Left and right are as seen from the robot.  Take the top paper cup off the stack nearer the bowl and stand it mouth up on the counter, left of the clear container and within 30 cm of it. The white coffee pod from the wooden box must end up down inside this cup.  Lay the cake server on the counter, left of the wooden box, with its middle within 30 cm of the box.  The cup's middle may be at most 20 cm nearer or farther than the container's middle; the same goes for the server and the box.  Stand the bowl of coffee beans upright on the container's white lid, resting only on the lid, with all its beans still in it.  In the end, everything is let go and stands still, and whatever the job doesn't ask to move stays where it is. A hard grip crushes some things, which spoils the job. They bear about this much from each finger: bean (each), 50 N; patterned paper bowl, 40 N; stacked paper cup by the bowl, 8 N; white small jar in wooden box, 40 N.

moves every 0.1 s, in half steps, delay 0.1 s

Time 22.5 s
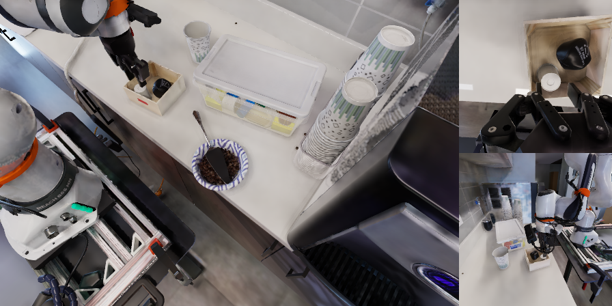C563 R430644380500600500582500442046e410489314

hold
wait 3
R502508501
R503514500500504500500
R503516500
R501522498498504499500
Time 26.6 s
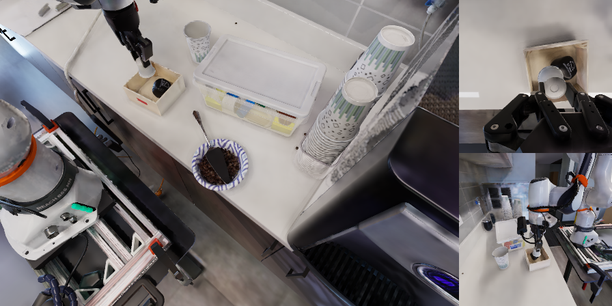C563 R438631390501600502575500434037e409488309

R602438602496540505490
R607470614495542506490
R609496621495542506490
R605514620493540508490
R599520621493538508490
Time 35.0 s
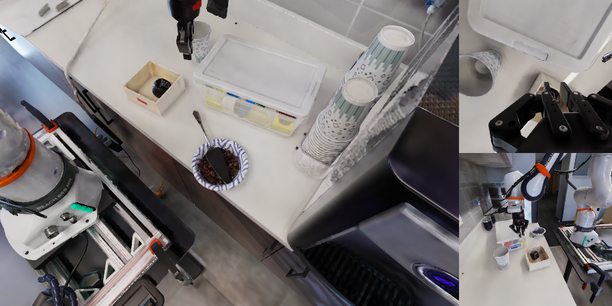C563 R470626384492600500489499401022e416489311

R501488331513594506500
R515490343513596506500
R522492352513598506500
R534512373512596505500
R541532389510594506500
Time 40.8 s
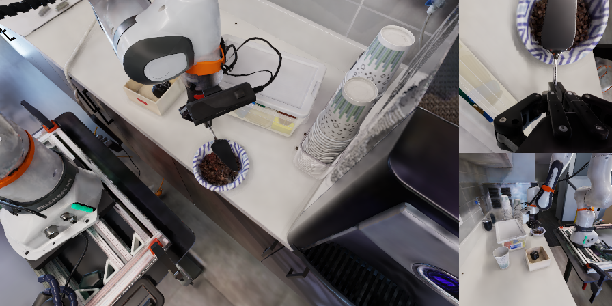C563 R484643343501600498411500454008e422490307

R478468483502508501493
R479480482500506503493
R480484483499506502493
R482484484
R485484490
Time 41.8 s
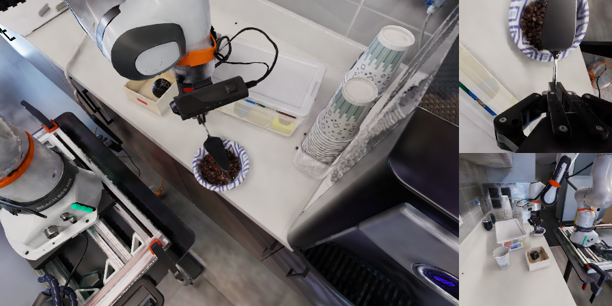C563 R480638342501600499409500458008e417487297

R504504501
R504504501
R504504501
R504504501
R504504501
R504504501
R504504501
R504504501
R504502501
R505500504
R505500504
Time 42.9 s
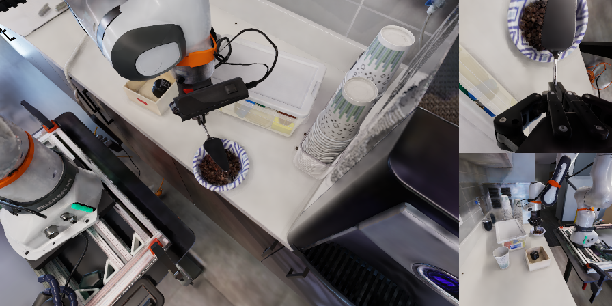C563 R481638341501600498409500458008e417488297

hold
hold
hold
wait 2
R478492507502506501493
R460486510502512501493
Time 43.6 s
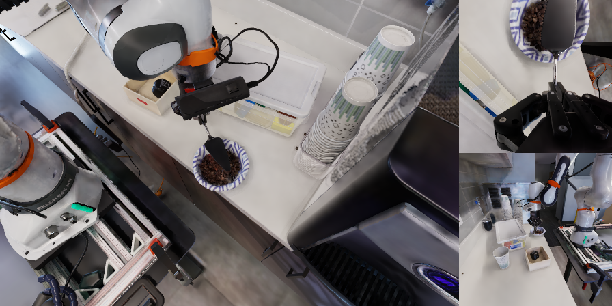C563 R481638341501600498409500458008e417488298

R421472530502530501493
R384460545502546501493
R368452576503562500493
R365450594504572498493
R383460619504580498493
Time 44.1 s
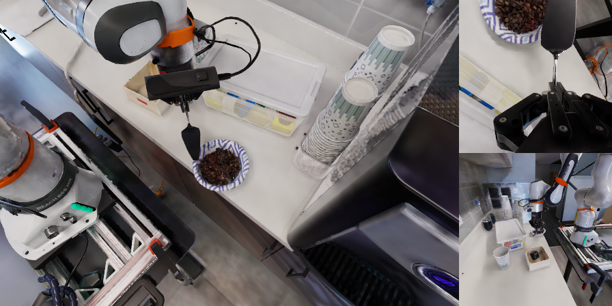C563 R468635351501600497402500480008e412487295

R401474632504586501493
R421486643503588503493
R437494652499588504493
R444502658498588506493
R448510664496590507493
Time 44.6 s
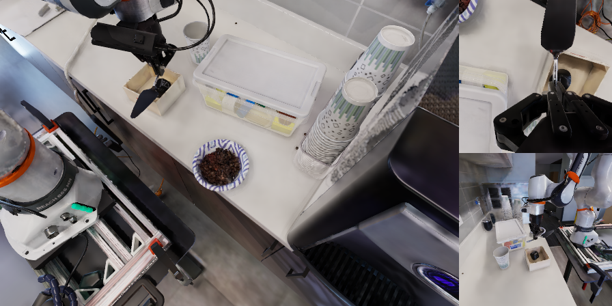C563 R451629378502600500405502532008e407487300

R449516665496588507493
R450520664496588507493
R455540655496580507493
R461556646495572506493
R472582624495556506493
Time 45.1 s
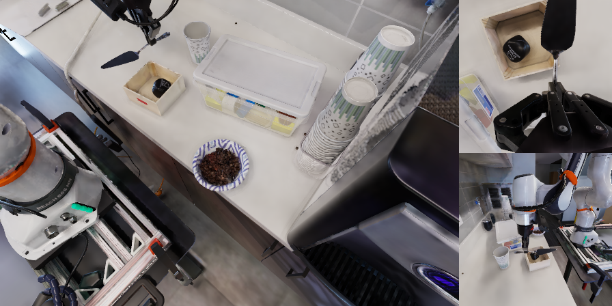C563 R440631408500600501434499575008e413491320

R483602607495544503493
R495616588496532502493
R502622576497522500493
R508610560498516499493
R512592547498512499493
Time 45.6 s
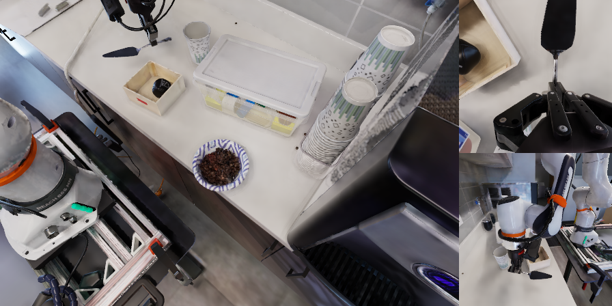C563 R435649425497600499453500589008e418503342

R514568533500508497493
R513548522
R514526512
R512510508
R512500505501502498519
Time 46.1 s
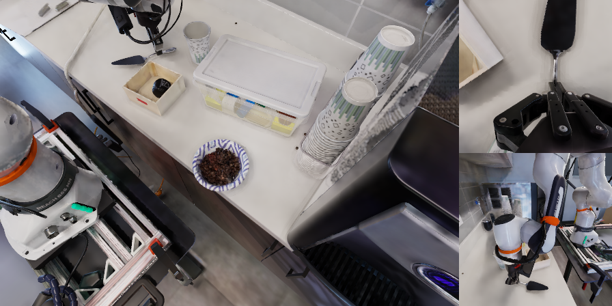C563 R435661429497600498456500590008e420511352

R511496502501502498519
R510496501501502498519
R510496498501502498515
R508498497501502498506
R505498497
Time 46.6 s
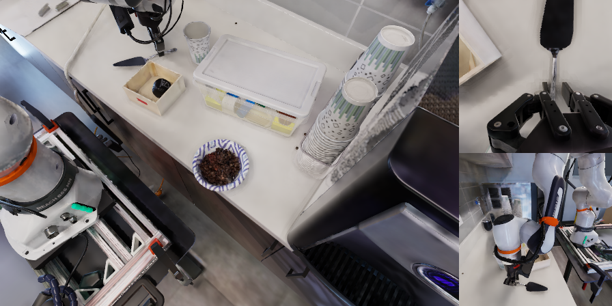C563 R436661430498600499456500590026e420512352

R503498497
R498498496
R498498496
R498498496
R498498496
R498498496
R498498496
R498498496
R500498497
R498496499
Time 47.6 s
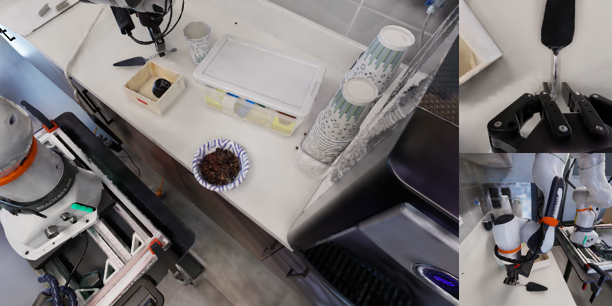C563 R437661430498600499457500590026e420512352

R498496499
R500496500
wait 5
R498480499
R498460499
R500424494
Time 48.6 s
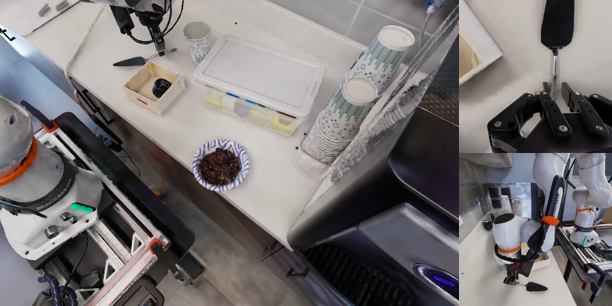C563 R437660430498600500457499590026e420510351

R501392487
R507378456491498498500
R510376424488498495500
R517406383484494494506
R524438351481492491506
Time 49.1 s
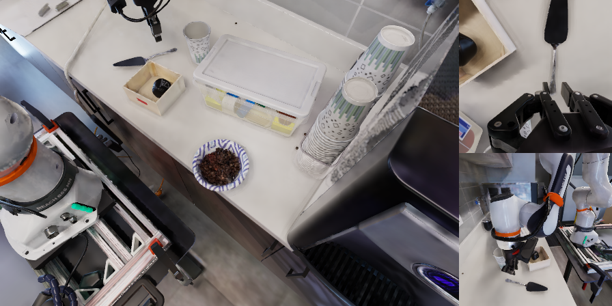C563 R439642426501600498457502590027e417501340

R527466332479490490505
R529482324478490489500
R530486325478490489500
R535484329479490490500
R545484335481490489500
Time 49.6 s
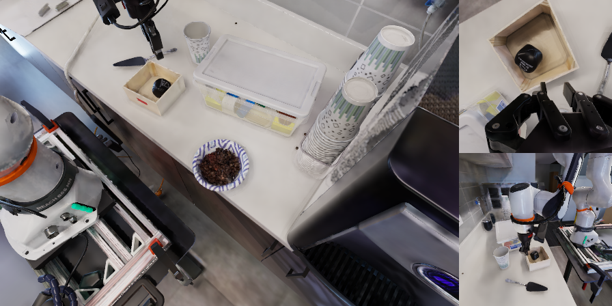C563 R446637397509598485452517586033e414492323

R554482340481492489500
R567484344482492490500
R576486349482492490500
R589486355482492490500
R595488360482492490500
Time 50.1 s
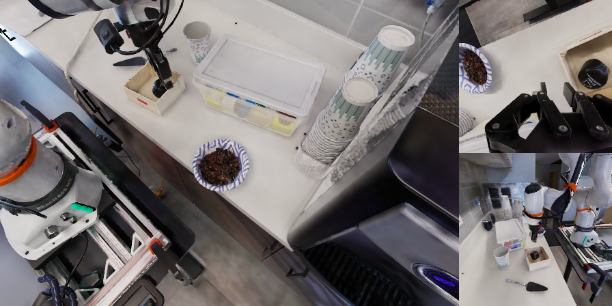C563 R457636367517595474450532580033e413488310

R599494368484490491500
R600502373484490491500
R588526393486490495500
R575548414491492498500
R554560444496494502500
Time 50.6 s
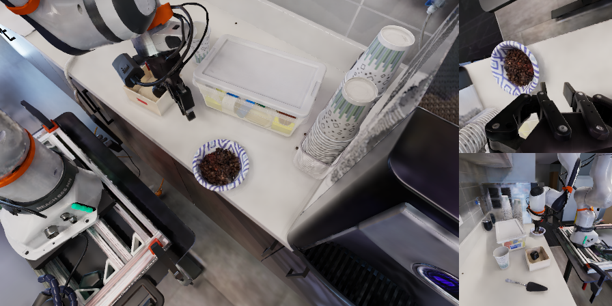C563 R474638342525590465450543575033e415488303

R540566463
R529552482
R522534496
R524520503
R529510507
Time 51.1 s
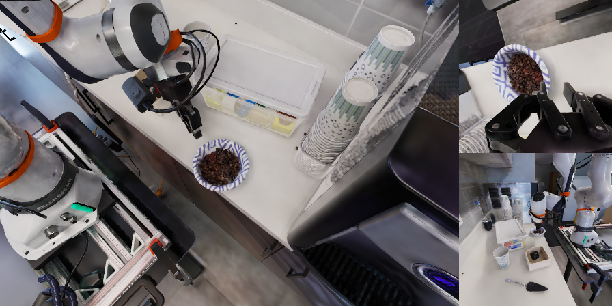C563 R476645335525590465448543573033e420489308

R529506507
R529506507
R523506504
R516508503
R506506502
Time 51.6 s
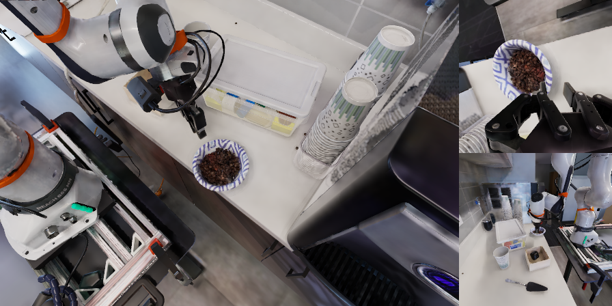C563 R479646336525590465448543574033e421490310

R500502503
hold
R497496503
R497496500
R498496499
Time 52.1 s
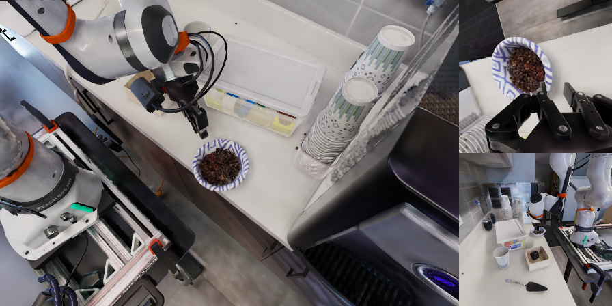C563 R480647336525590464448544573033e423490311

R498496499
R498496499
R498496499
R498496499
R498496499
R498496499
R498496499
R498496499
R497498497
R497498497
R495500496
R495500496
R501514487
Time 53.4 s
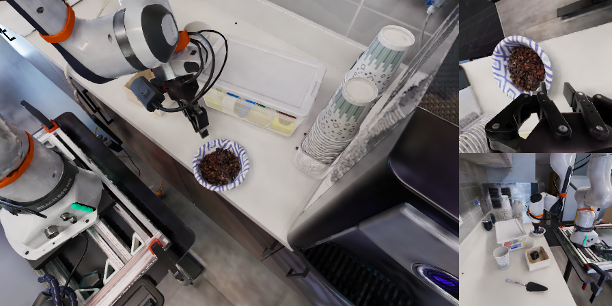C563 R480646337525590465448543573033e423490311

R507530480
R514546475
R519560475
R520568477
R521570482
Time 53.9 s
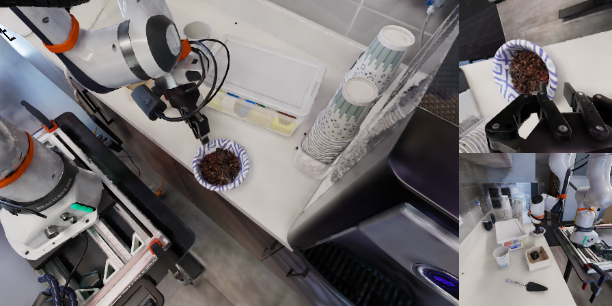C563 R481650332525590465446543572033e425491313

R522554493
R520540501
R519528506
R515520507
R513516506501502496467
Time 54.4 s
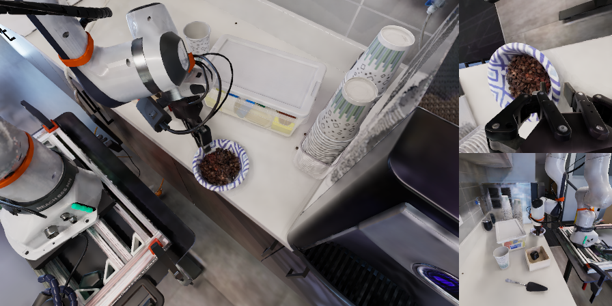C563 R482656330524590464446543572033e430494318

R513516506501502496467
R512514505501502496471
R507512504500502497480
R503508503500502500486
R499506502500502500487
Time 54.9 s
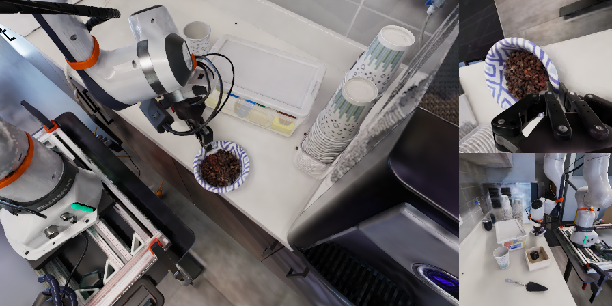C563 R483657331526590464448544573014e431495320

R499506502500500500487
R499506502
R497494503
R497482503
R497464503
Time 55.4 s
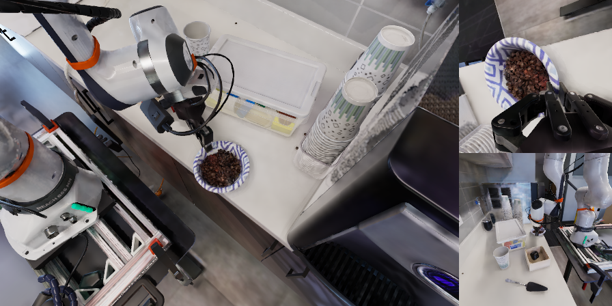C563 R484657331526590464448544573014e431495320

R497448503
R497428500
R493412496
R487414491
R479420490
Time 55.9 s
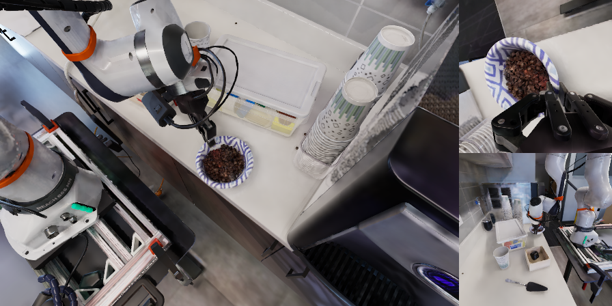C563 R486651332526590465449544574014e428493316

R475440489
R474458488496498505490
R474470488496498505490
R476478487496498505490
R478478489496498505490
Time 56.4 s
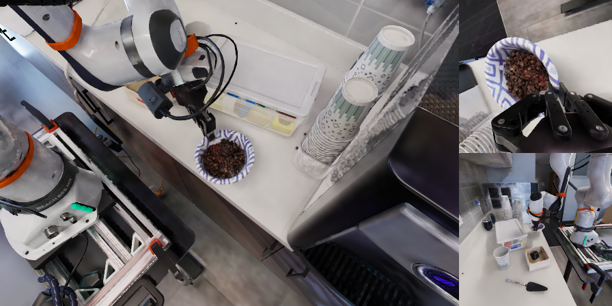C563 R486645332527590465450544574014e423490309

R478478489496498505490
R482478493
R489482498
R496486502
R499492502
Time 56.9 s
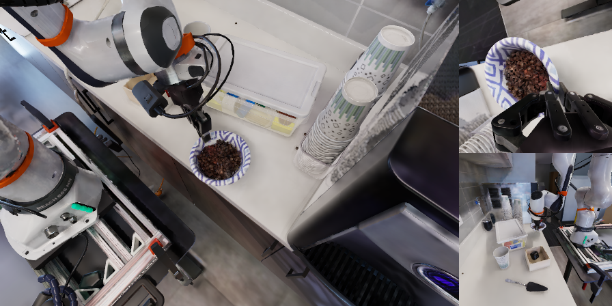C563 R483643331525590464448544573014e421489306

hold
R503502500
R504504501
R504506501
R504506501
R504506501
R504506501
R504506501
R504504501
R504504501
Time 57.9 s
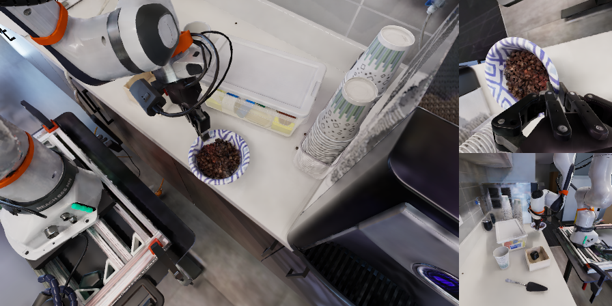C563 R483642331525590464448544573014e420489305

R506502502
R506502502
R503500503
hold
hold
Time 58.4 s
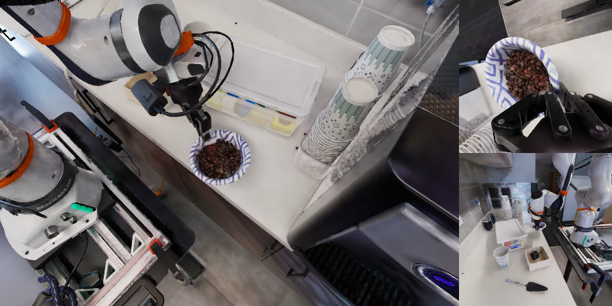C563 R483643331526590464448544573014e420489305

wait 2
R503488508
R505474515
R513448530
R518422537
R525394554
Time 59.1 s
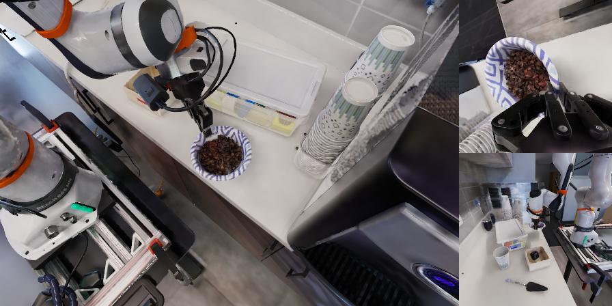C563 R485640334525590464449543574014e419489305

R526376565
R531382583
R537394598496494502490
R545424610495496503490
R551452621495496503490
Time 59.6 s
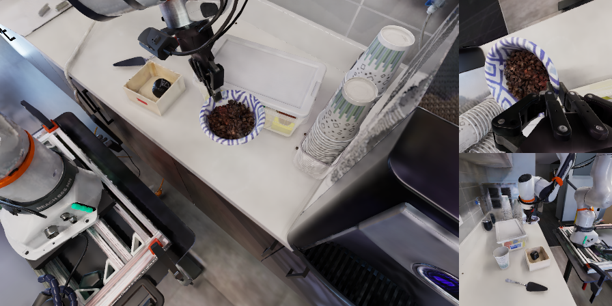C563 R492621349526590466449543575014e414488302

R558480628492496503490
R563500632489498504490
R566510634489498504490
R569510637489498504490
R565520623490498502490
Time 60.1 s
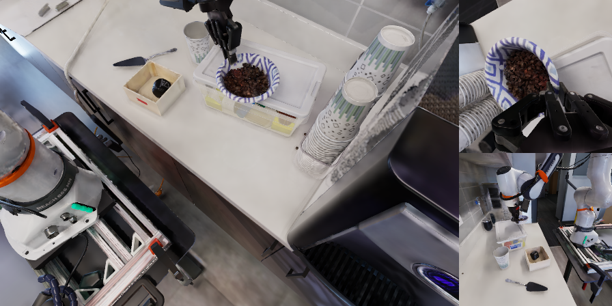C563 R501617373525591467448542575014e421491316

R559526609490498502490
R543538572490498502490
R529546543492498501490
R515540519492498501490
R509530508494498500490
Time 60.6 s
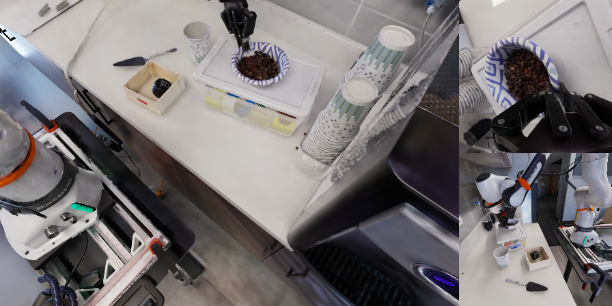C563 R509624389524590464448543574014e428500333

R506512505
R503502505
hold
hold
R503502503498498499517
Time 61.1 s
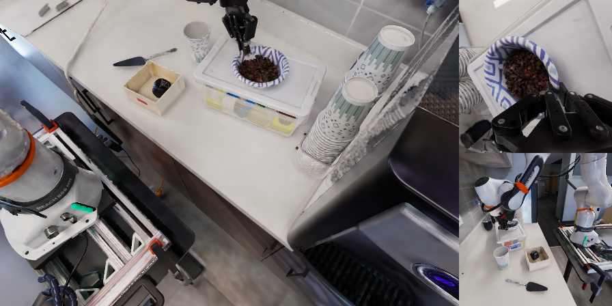C563 R510626389524590463448544573014e430502335

R503502503498498499517
R502502501498498499517
R503500500498500499508
R503496500
R504494498
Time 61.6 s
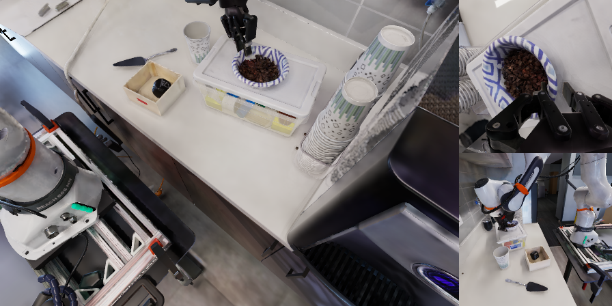C563 R509627390524589463447545572031e429502336

R501494498
R500496497
R497498497
R497498497
R497498497
R497498497
R497498497
R497498497
R497498497
R497498497
R497498497
R497498497
R497498497
R497498497
R497498497
R497498497
R497498497
R497498497
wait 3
R493484508
R490466515
R483440525
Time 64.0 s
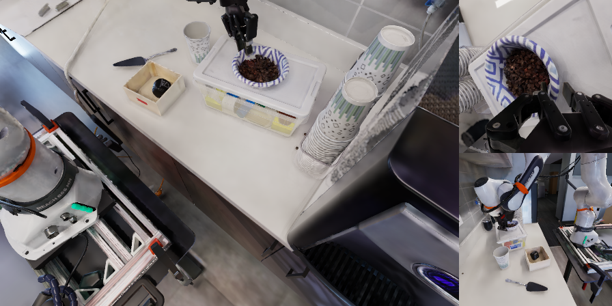C563 R510626390525589462448545573031e429502335

R478420534
R467408516
R454404495
R456422478
R458440466
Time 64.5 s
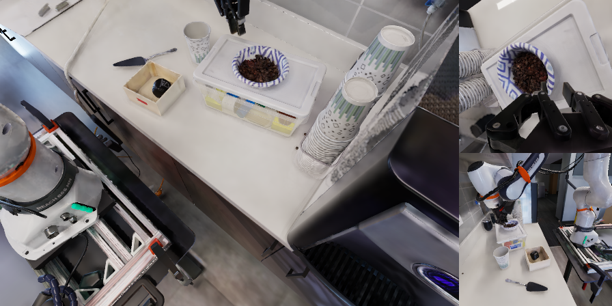C563 R503611392524589462448545573031e424497330

R472468471
R486488480
R497498492
R503502497
R506502502
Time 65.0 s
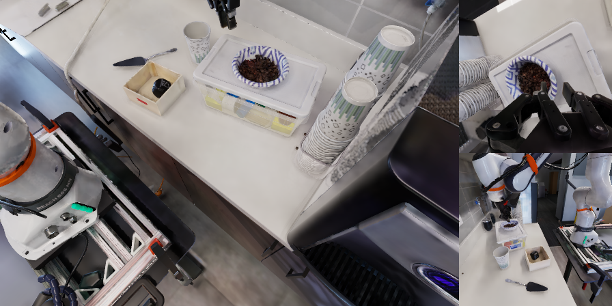C563 R498605388523590463448544573031e420493323

R509500505
R509500505
R509500505
R507500504
R507500504
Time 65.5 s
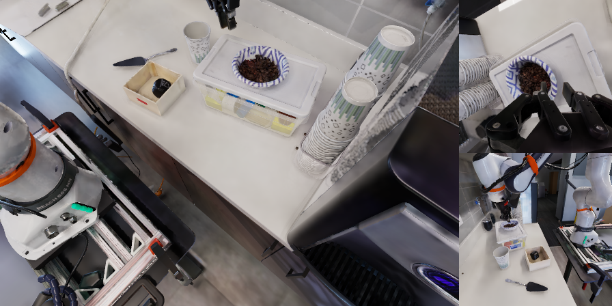C563 R498605388524589462447545572031e420493323

R506500505
R505502504
R505502504
R503502503
hold
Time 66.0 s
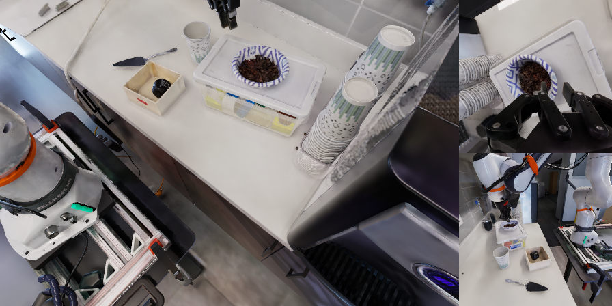C563 R499605388525589463448545572031e420493323

hold
hold
hold
hold
hold
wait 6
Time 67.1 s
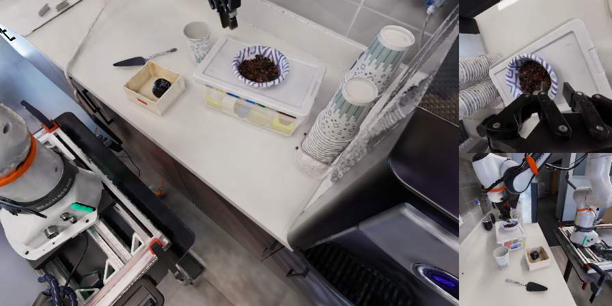C563 R499606388525589463448545573031e421493323

hold
hold
hold
hold
hold
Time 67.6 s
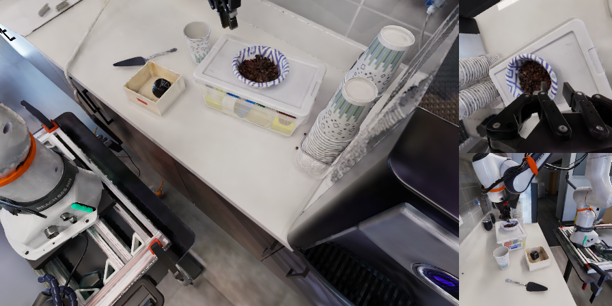C563 R499606388525589463448545573031e421493324

hold
hold
hold
hold
hold
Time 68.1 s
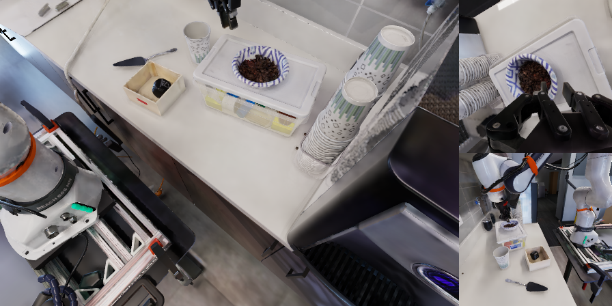C563 R499606388525589463448545573031e421493324

done
